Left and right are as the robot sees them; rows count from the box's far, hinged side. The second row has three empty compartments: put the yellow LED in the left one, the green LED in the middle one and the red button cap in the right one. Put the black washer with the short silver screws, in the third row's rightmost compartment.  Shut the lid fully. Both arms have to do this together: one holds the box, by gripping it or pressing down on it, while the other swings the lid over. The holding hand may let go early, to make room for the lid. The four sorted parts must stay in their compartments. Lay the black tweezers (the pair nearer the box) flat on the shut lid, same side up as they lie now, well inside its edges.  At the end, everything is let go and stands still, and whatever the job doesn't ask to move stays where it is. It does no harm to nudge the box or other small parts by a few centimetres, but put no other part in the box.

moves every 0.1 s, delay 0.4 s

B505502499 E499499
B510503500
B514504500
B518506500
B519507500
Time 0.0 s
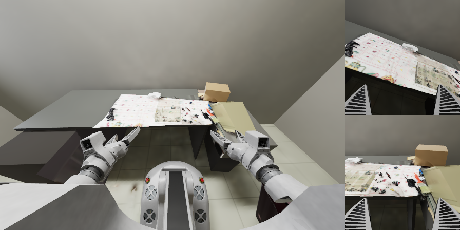C541 R566603332495536593600500505119e551556173 L439601333499540592594470514119e458556172 E500542

B520508500
B520508500
B521508500
B521508500
B521508500
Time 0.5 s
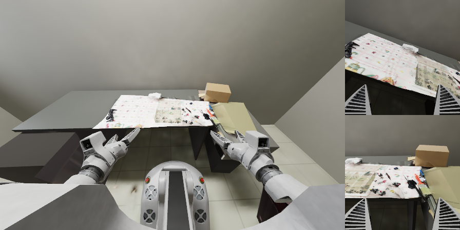C543 R565608330497536593600500503119e546561170 L438607334501540592595470512119e454561171 E500542

B521508500
B520508500
B520508500
B520508500
B520508500
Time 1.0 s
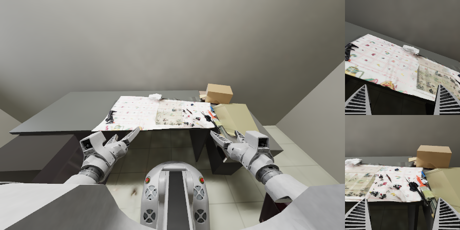C541 R566603331495537593600500505119e551556171 L439601332499540592594470514119e458556170 E500542

B520508500
B520508500
B521508500
B521508500
B521508500
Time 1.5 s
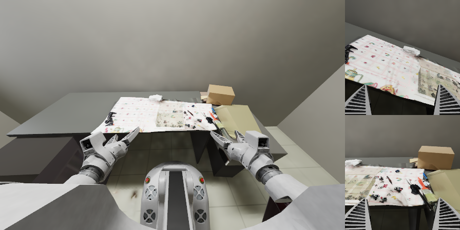C542 R566605329496537593600500504119e548557169 L438603332500540592595470513119e456557169 E500542

B521508500
B520508500
B520508500
B520508500
B520507500
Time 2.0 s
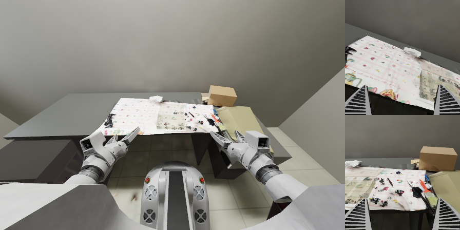C541 R565604331497537593600500503119e547557171 L438603334500540592595470513119e454557172 E500542

B520507500
B521507500
B521508500
B521508500
B521508500
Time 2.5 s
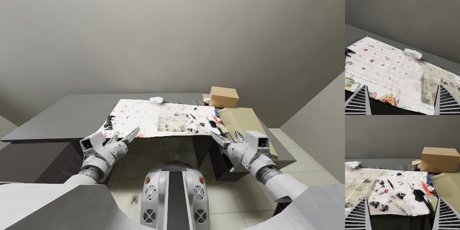C542 R568602334495537593600500505119e553555174 L441601334499540592594470514119e460555173 E500542

B520508500
B520508500
B520508500
B520508500
B520508500
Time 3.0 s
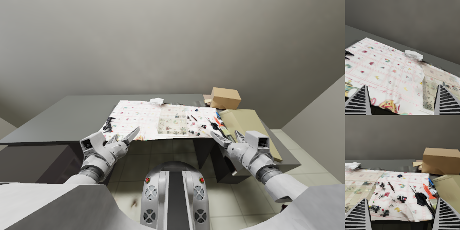C541 R567603331496537593600500505119e550555171 L439601333500540592595470514119e458555171 E500542

B521508500
B521508500
B521508500
B521508500
B520508500
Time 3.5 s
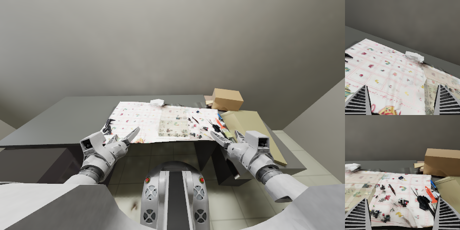C542 R565602331495537593600500505119e549554171 L438600333499540592594470514119e457554171 E500542

B520508500
B520508500
B520508500
B521508500
B521508500
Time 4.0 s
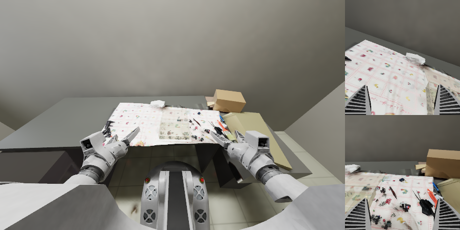C542 R564604327495537593600500505119e548557167 L437602328499540592594470514119e456557166 E500542

B521508500
B520508500
B520508500
B520508500
B520508500
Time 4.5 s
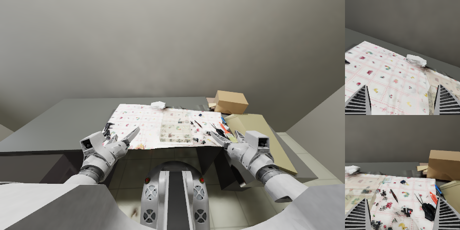C541 R564603332496537593600500504119e547556172 L437602335500540592595470513119e454556173 E500542

B521508500
B521508500
B521508500
B521508500
B520508500
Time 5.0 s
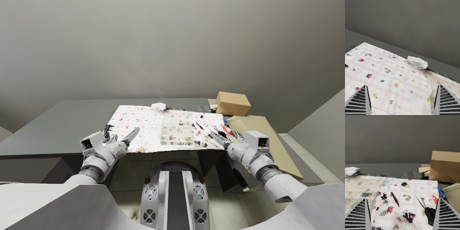C541 R567602332494537593600500506119e553555172 L440601332498540592594470515119e461555170 E500542

B520508500
B520508500
B520508500
B520508500
B516506500
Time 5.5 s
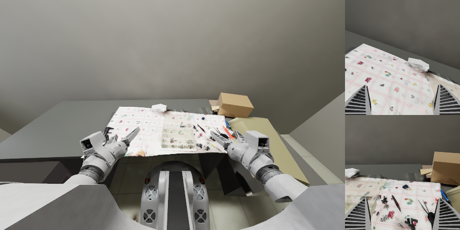C542 R566606329495537593600500505119e550558169 L439604330499540592594470514119e457558168 E500542

B511505500
B507503500
hold
hold
hold
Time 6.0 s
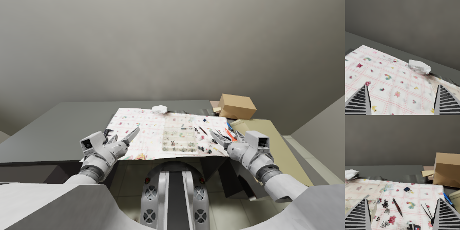C541 R567602332495537593600500505119e551554171 L439600333499540592594470514119e458555171 E500542

hold
R499502501496494496460
R498505502492488492460
R494504505489481488460
R492505506487477485460
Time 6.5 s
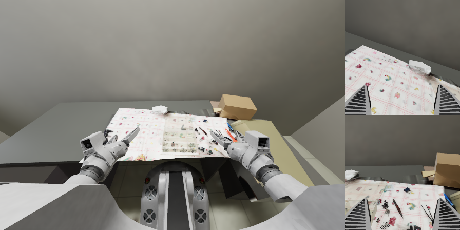C542 R567605328495537593600500505119e553559169 L439603329499540592594470514119e459557167 E500542

R492504508487475484460
R492503510487475483468
R494504510486474482484e608509602
R498504510486474482493
R502505510486475481500
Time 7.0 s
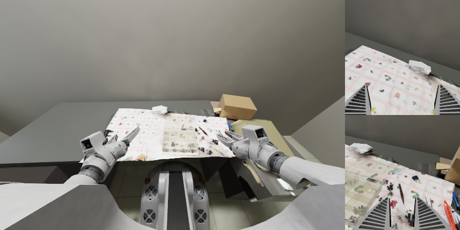C542 R567610327480556580593486533035e575574183 L439603329499540592594470514119e459557167 E500542

R504507510485476480500e578410594
R505508509484474478500e556398594
R504507511484472477500e534397593
R501505511484471478500e509443600
R511494517492482484500e500472567
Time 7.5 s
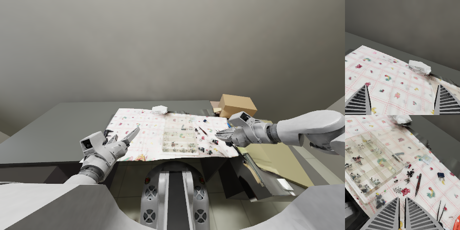C542 R564614328468580551565480573009e620571225 L439603329499540592594470514119e459557167 E500542

R510490521490478482500e490491575
R509491521487474480500e483490583
R505490520484469477500e478471594
R505488519485469476500e477454594
R509487519485468475500e475441593
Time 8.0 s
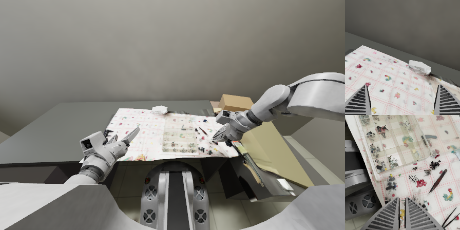C542 R563621327475594523535487593009e632547255 L439603329499540592594470514119e459557167 E500542

R516484517489472476500e479440579
R524482517493477477500e484442563
R529480517496482479500e489448547
R528480518499488484500e493458531
R518480519502494491500e496472517
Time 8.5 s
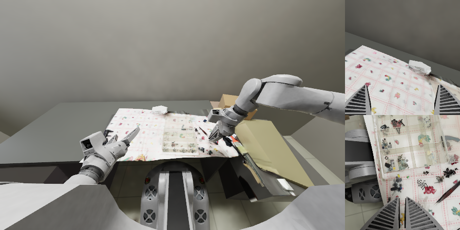C542 R558625329479598505515498599009e628547272 L439603329499540592594470514119e459557167 E500542

R504485517504498498500
R500496505
hold
hold
hold
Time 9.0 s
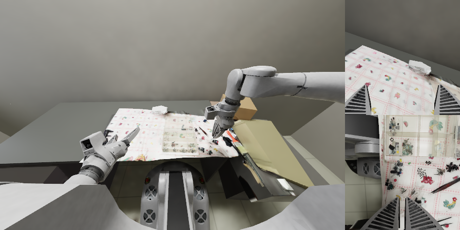C542 R565620332497600497498503600009e624534286 L439603329499540592594470514119e459557167 E500542

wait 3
R497509499500501499505
R494517498500501499505
R491531492499501500500
R489541489499502500500
R489541487498503500500e492514507
R490537486497503500500e491511507
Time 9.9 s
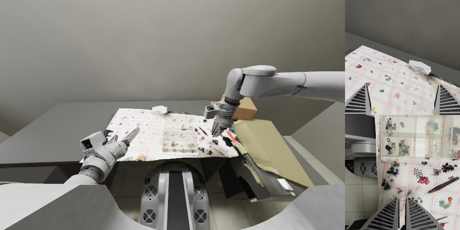C542 R564621334498600499498501600012e624535286 L439603329499540592594470514119e459557167 E500542

R494524495
R495519494
R497512494
R499506494
R501502496
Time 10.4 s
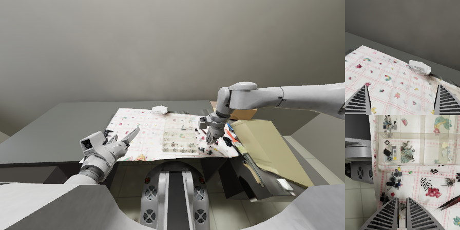C542 R559637332498600500500500600013e620541289 L439603329499540592594470514119e459557167 E500542

R501502496
R501502496
R501502496
R501501498
hold
hold
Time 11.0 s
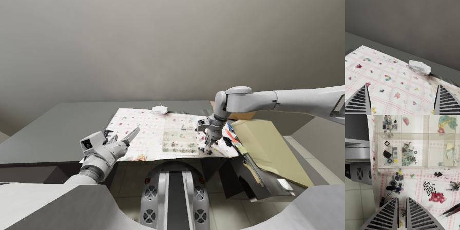C542 R558640331498600499500501600013e619544289 L439603329499540592594470514119e459557167 E500542

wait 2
R491504499
R483507499
R479509499
R478509499
R478509499
R481507501e483484524
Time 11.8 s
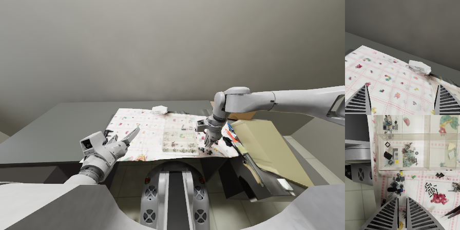C542 R557641330498600499502501600013e618544291 L439603329499540592594470514119e459557167 E500542

R487500509503500499500e488486518
R491497511503499500500
R493498506
R493499502
R492499502
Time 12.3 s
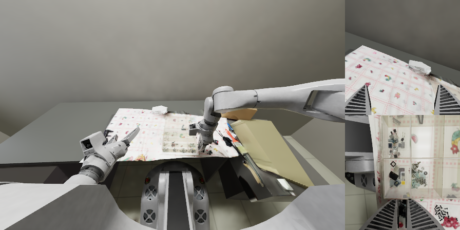C542 R547646328498600497502503600013e611545298 L439603329499540592594470514119e459557167 E500542

R492498503
R493498504e493491509
R497501503
R500501505
R501502503
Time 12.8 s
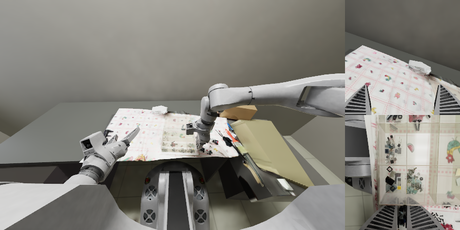C542 R543646329498600498501502600013e608543302 L439603329499540592594470514119e459557167 E500542

R501502503e499488504
R500502504e498485506
R498499507
R498500506
R499501502
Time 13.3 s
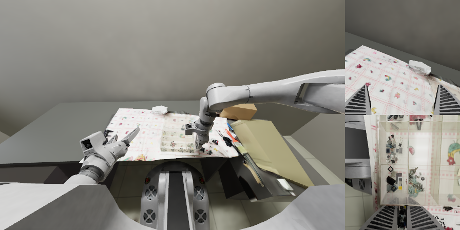C542 R543647328498600497501503600013e606541303 L439603329499540592594470514119e459557167 E500542

R500502502e498487505
Re498487505
R500500500500500500500 B500500500
R500500500
R499498502
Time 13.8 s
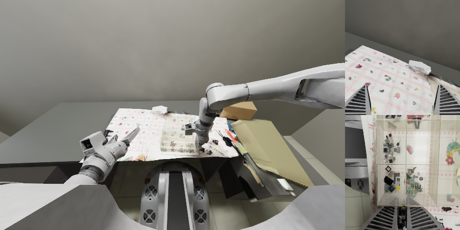C542 R543648329498600498502502600013e606538305 L439603329499540592594470514119e459557167 E500542

R499498502
R500498501
R500498502e501504499
Re501504499
hold
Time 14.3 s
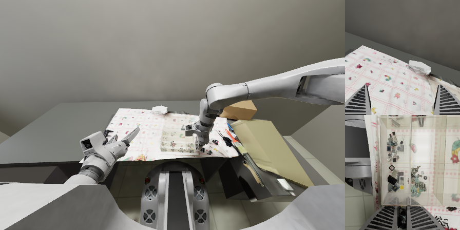C542 R543648328498600497502503600013e606535305 L439603329499540592594470514119e459557167 E500542

hold
hold
hold
hold
R500500498
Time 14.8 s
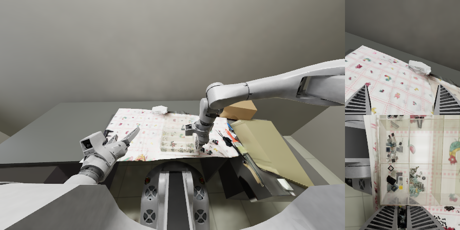C542 R543648328498600498502502600013e606536305 L439603329499540592594470514119e459557167 E500542

R500500495
R499500495
R499500496e498491503
Re498490504
R498497506
R498498504
R499499502
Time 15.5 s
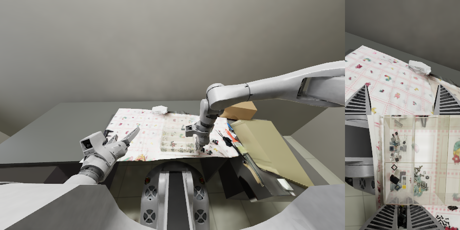C542 R543648326498600497501503600013e606536305 L439603329499540592594470514119e459557167 E500542

R499499502
R499500502
hold
hold
hold
hold
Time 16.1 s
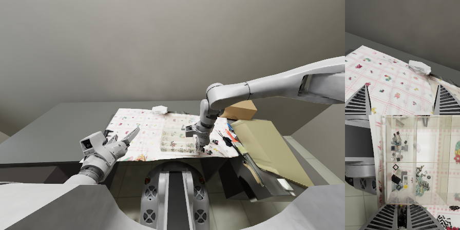C542 R543648327498600497502503600013e606534305 L439603329499540592594470514119e459557167 E500542

hold
R500500498
R500500497
R500501497
R501501498e497486505
R501502497e497483506
R499499504
R499500503
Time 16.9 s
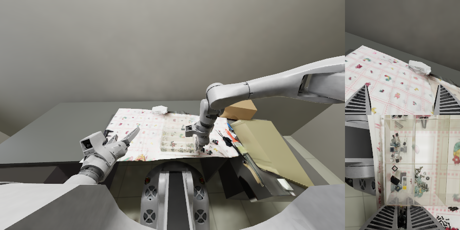C542 R543648327498600498502502600013e606534306 L439603329499540592594470514119e459557167 E500542

hold
Re497490503
Re498490503
hold
hold
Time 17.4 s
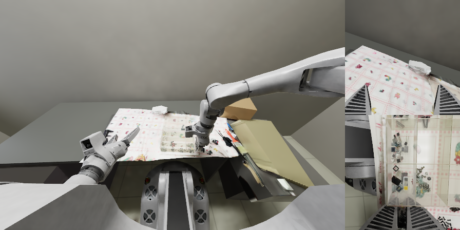C542 R543648326498600498502502600013e605530307 L439603329499540592594470514119e459557167 E500542

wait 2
R501501500
R501502500
hold
Re498494502
Re498494502
R500500500
R500500500
hold
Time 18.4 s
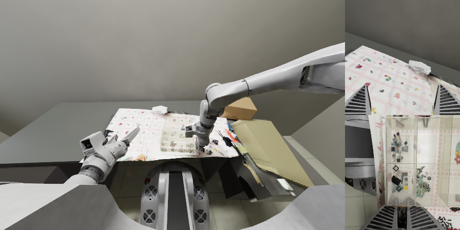C542 R543648326498600498502502600013e605527307 L439603329499540592594470514119e459557167 E500542

hold
hold
hold
hold
hold
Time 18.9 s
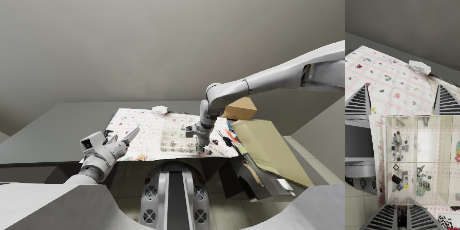C542 R543648326498600497502503600013e605526308 L439603329499540592594470514119e459557167 E500542

hold
R500501500
hold
Re498495502
Re498495502
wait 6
